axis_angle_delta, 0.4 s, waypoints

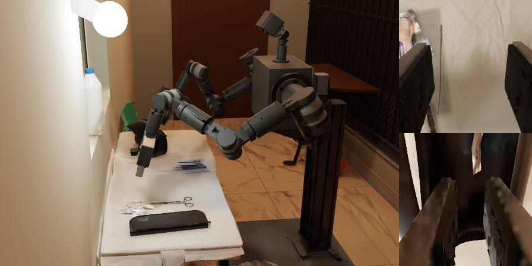R 487 -274 144, 47 17 -86, -81 -30 -50, 11. L 588 247 131, 27 -20 -94, -11 -98 18, 34. Camera 526 1775 833, -10 -93 -34, -99 10 0

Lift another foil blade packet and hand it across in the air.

right position: -0.1 0.1 -0.2; rotation: -0.63 0.32 -0.71 0.5; gripper: 1.0
left position: 1.3 6.2 -2.0; rotation: 0.81 -0.45 0.39 12.4; gripper: 3.3
